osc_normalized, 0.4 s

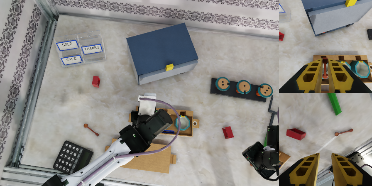R 202 -325 109, -1 -5 -100, -70 -71 4, 26. L 337 72 120, 64 -3 -77, 3 -100 6, 9. Camera 188 83 946, 24 3 -97, 13 -99 0

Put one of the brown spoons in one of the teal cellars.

[-0.059, -0.141, -0.001, -0.049, -0.013, -0.470, 0.44, -0.001, 0.002, -0.001, 0.000, 0.000, 0.000, 1.00]
